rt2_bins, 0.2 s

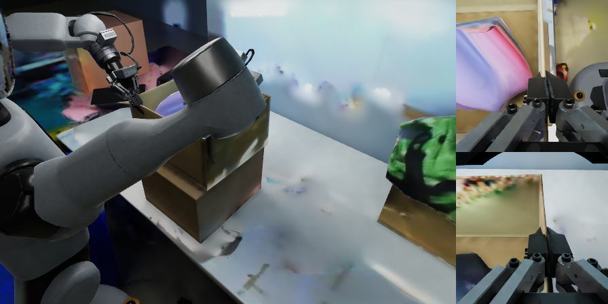R 657 -133 407, 75 4 -66, 5 -100 -1, 4. L 396 123 404, 3 -72 -69, -100 -3 -1, 4. Camera -46 -680 924, 57 55 -61, 70 -72 0

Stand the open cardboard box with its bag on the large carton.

0 129 129 119 128 128 128 255 129 130 119 128 128 128 255
